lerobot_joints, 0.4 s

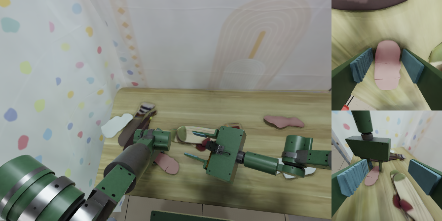R joints 39 98 -64 -109 122 -43 6, 409 21 169, 29 88 -38, 96 -29 6, 73. L joints 136 -119 -95 -97 151 32 -61, 391 166 18, 6 -1 -100, 86 -50 5, 54. Camera 221 16 817, 42 15 -89, 11 -99 -12
{"right_j1.pos": 38.7, "right_j2.pos": 98.5, "right_j3.pos": -64.4, "right_j4.pos": -108.7, "right_j5.pos": 122.2, "right_j6.pos": -43.5, "right_j7.pos": 6.2, "right_grip.pos": 84, "left_j1.pos": 135.7, "left_j2.pos": -119.5, "left_j3.pos": -95.5, "left_j4.pos": -97.4, "left_j5.pos": 150.6, "left_j6.pos": 32.0, "left_j7.pos": -60.9, "left_grip.pos": 62}

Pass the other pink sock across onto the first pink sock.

{"right_j1.pos": 38.2, "right_j2.pos": 99.8, "right_j3.pos": -64.3, "right_j4.pos": -109.1, "right_j5.pos": 125.7, "right_j6.pos": -44.9, "right_j7.pos": 3.6, "right_grip.pos": 83, "left_j1.pos": 135.9, "left_j2.pos": -119.5, "left_j3.pos": -95.5, "left_j4.pos": -97.4, "left_j5.pos": 150.5, "left_j6.pos": 31.8, "left_j7.pos": -60.9, "left_grip.pos": 62}
